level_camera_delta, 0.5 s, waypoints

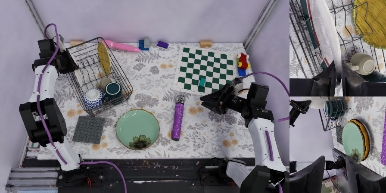R 253 759 424, -73 35 58, 35 93 -12, 36. L -317 807 627, 15 69 71, 92 -36 15, 6. Camera 979, 1 87 50, 100 -1 0

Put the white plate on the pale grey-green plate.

R500500500500500500501 L511459481503500494494
